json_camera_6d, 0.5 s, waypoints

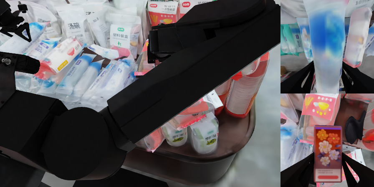R 94 -135 800, 17 23 96, 99 -4 -17, 67. L -510 -240 861, 18 56 81, 93 18 -33, 63. Camera 966, -16 -62 -77
{"right": {"position": [0.094, -0.135, 0.800], "rotation": [-0.004, -0.972, 0.234, 0.985, -0.044, -0.166], "gripper": 0.067}, "left": {"position": [-0.510, -0.240, 0.861], "rotation": [0.331, -0.806, 0.490, 0.927, 0.180, -0.329], "gripper": 0.063}}

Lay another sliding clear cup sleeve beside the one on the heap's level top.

{"right": {"position": [0.090, -0.188, 0.849], "rotation": [0.015, -0.976, 0.218, 0.981, -0.028, -0.192], "gripper": 0.056}, "left": {"position": [-0.559, -0.237, 0.893], "rotation": [0.303, -0.818, 0.488, 0.934, 0.154, -0.322], "gripper": 0.052}}
